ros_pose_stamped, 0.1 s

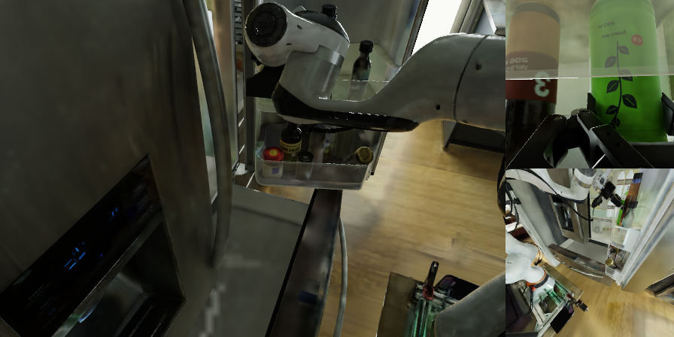R 569 -363 648, 19 -79 -58, 97 24 -1, 57. Camera 272 430 1066, 32 -66 -68, -90 -44 0
pose: {position: {x: 0.5689, y: -0.3626, z: 0.6478}, orientation: {x: 0.548, y: 0.700, z: -0.284, w: 0.358}}
gripper: {position: 0.0569}

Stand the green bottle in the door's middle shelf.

pose: {position: {x: 0.5703, y: -0.3605, z: 0.6427}, orientation: {x: 0.551, y: 0.703, z: -0.279, w: 0.353}}
gripper: {position: 0.0173}
